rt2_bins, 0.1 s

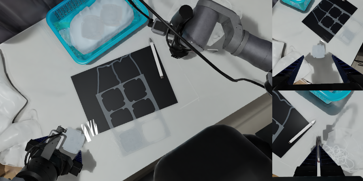R 360 -238 37, 14 11 -98, 58 -82 -1, 9. L 284 237 92, 25 -43 -87, -86 -50 0, 102. Camera 213 23 1243, 8 -5 -100, -55 -83 0

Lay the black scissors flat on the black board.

0 128 128 128 128 128 128 255 128 128 128 128 128 128 0
